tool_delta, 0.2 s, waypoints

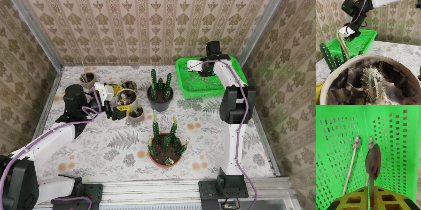R 256 728 702, -7 81 58, 5 -57 82, 4. L -118 585 398, 92 11 37, 37 1 -93, 82. Camera 840, 1 84 54, 100 -2 0

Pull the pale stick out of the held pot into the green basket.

R494464526510499502496 L500500500500501500489
